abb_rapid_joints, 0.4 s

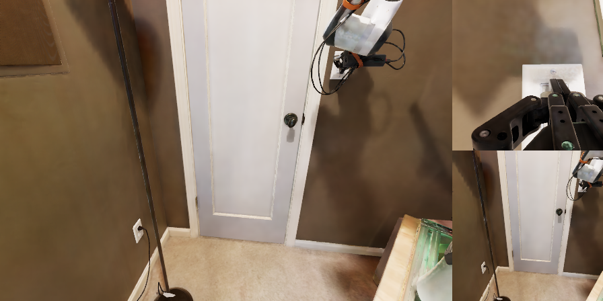R joints -28 20 -22 -107 32 177 -24, 629 486 1131, 62 47 -63, -61 79 -1, 0. Camera -418 133 1171, 62 67 -40, 73 -68 -1
MoveAbsJ [-28.4,19.6,-22.4,-107.4,32.3,176.6,-24.4], vmax, fine, tool0;
g_MoveTo 0.0;

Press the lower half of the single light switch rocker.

MoveAbsJ [-27.0,14.2,-23.5,-113.3,31.0,176.4,-25.0], vmax, fine, tool0;
g_MoveTo 40.0;
